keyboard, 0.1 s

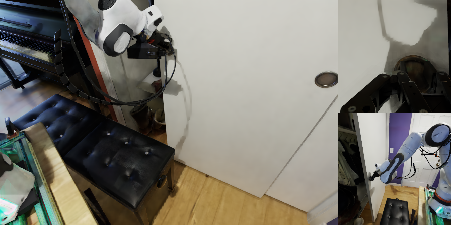R -28 377 780, 44 72 54, -86 18 47, 32. Camera 548, -4 70 72, 100 5 0

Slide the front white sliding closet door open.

> a11 w6 i1 j1
